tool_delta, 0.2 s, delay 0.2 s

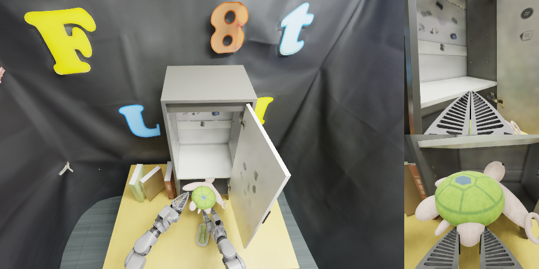R 45 1230 522, -29 44 85, 95 5 30, 41. L -77 1029 530, 60 -4 80, 80 1 -60, 0. Camera 1400, 1 71 70, 100 -1 0

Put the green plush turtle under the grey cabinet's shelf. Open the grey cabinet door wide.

R561529612493499504459 L463391444521494499541
